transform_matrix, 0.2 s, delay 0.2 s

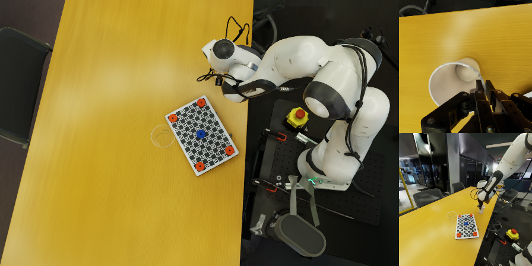R 474 -245 95, 3 -24 -97, -13 96 -24, 7. Camera 370 421 1404, 8 -29 -95, -96 -29 0
matrix: -0.992 -0.126 0.027 0.474 -0.129 0.963 -0.237 -0.245 0.004 -0.239 -0.971 0.095; gripper: 0.007

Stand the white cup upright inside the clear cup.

matrix: -0.992 -0.126 0.033 0.474 -0.130 0.951 -0.282 -0.248 0.004 -0.284 -0.959 0.095
